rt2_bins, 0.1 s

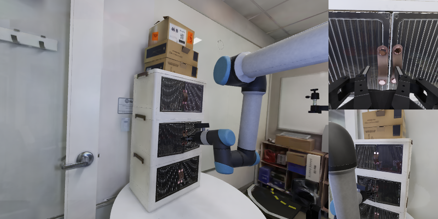R 730 18 421, 97 2 -25, 3 -100 0, 44. Camera 92 558 623, 86 -50 -3, -50 -86 5

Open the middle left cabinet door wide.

0 129 128 128 128 128 128 122
